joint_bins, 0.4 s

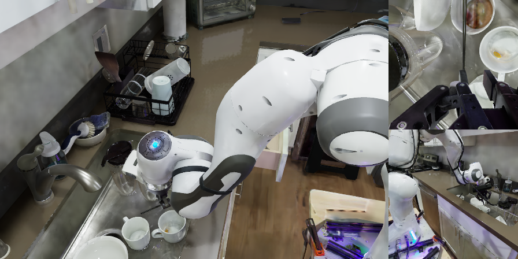R joints 19 28 -28 -123 -19 159 -25, 601 -121 0, 15 -34 -93, -60 72 -36, 26. Camera 355 447 764, 18 -75 -64, -97 -24 0

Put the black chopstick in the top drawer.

124 138 130 134 130 132 128 75
